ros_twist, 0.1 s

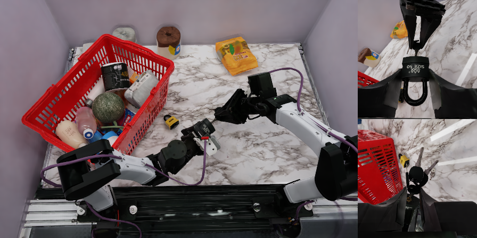R 304 -106 132, 41 54 -73, -34 -65 -68, 26. L 237 -38 139, 71 -70 -8, -64 -58 -51, 53. Camera -162 56 938, 49 -1 -87, -2 -100 0

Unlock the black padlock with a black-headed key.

right_twist: {linear: {x: -0.001, y: 0.003, z: -0.004}, angular: {x: 0.00, y: 0.00, z: 0.00}}
right_gripper: {position: 0.000}
left_twist: {linear: {x: 0.000, y: 0.000, z: 0.000}, angular: {x: 0.00, y: 0.00, z: 0.00}}
left_gripper: {position: 0.012}
